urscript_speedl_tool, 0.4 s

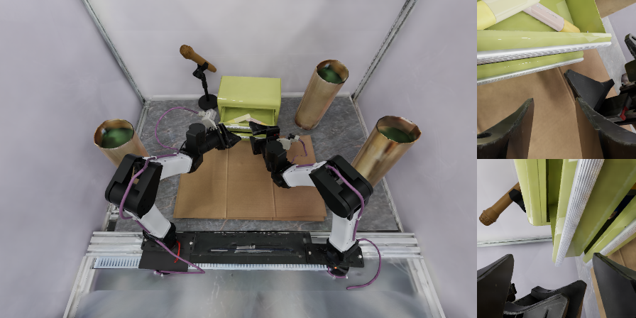R 39 705 530, -18 11 98, 3 99 -10, 84. L -38 725 511, 69 27 68, 64 -66 -39, 42. Camera 853, -3 87 49, 100 3 0

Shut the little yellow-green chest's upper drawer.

speedl(in_tool([-0.005, 0.001, -0.001, 0.01, -0.01, 0.01]), a=5) # right
rq_move(0) # right
speedl(in_tool([-0.067, -0.068, 0.006, 0.13, 0.34, -0.59]), a=5) # left
rq_move(128) # left
